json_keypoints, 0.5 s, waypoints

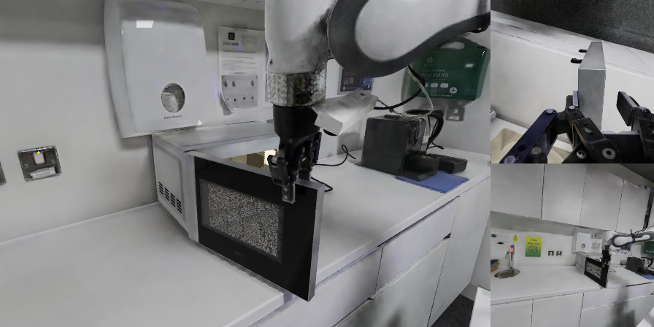R 451 225 237, 4 -17 -98, -4 98 -17, 48. Camera 193 644 442, 64 -70 -30, -74 -68 0
{"arm": {"points": [445.6, 245.8, 355.5, 452.1, 191.5, 243.3, 449.3, 258.9, 231.5]}}

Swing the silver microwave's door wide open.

{"arm": {"points": [453.0, 305.3, 354.5, 444.7, 252.9, 241.4, 455.1, 320.8, 230.5]}}
